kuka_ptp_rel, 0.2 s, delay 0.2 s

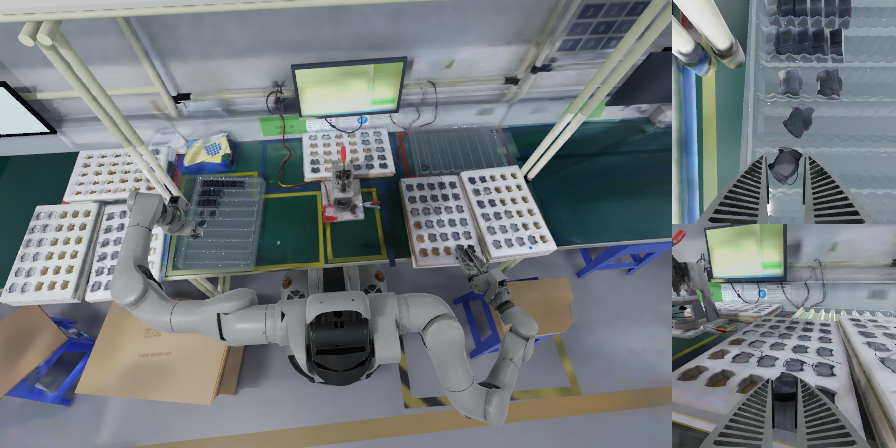R joints -135 -18 46 -92 34 14 57, 302 -508 60, 93 25 -28, 26 -96 0, 25. L joints 46 80 38 -85 -65 77 -18, 477 541 47, 22 -2 -98, -9 -100 0, 41. Camera -167 9 1290, 46 -3 -89, -8 -100 -1

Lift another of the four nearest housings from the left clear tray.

R: GRIP(19.6)
L: PTP_REL {A1 0.12, A2 -0.10, A3 -0.21, A4 0.03, A5 0.10, A6 0.06, A7 -0.05}
L: GRIP(42.3)
